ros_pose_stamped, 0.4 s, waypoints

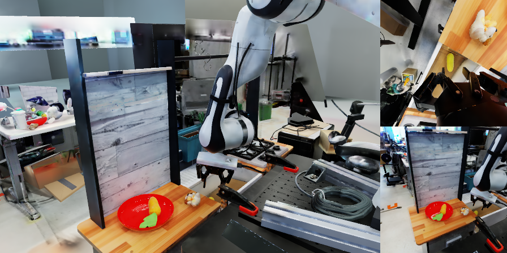R 553 -93 122, 12 -2 -99, 85 52 9, 58. Camera 34 590 635, 65 -70 -30, -73 -68 0
pose: {position: {x: 0.5535, y: -0.0926, z: 0.1217}, orientation: {x: 0.487, y: 0.871, z: 0.022, w: 0.055}}
gripper: {position: 0.0581}

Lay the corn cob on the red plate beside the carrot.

pose: {position: {x: 0.5639, y: -0.0999, z: 0.0823}, orientation: {x: 0.483, y: 0.872, z: 0.036, w: 0.066}}
gripper: {position: 0.0578}
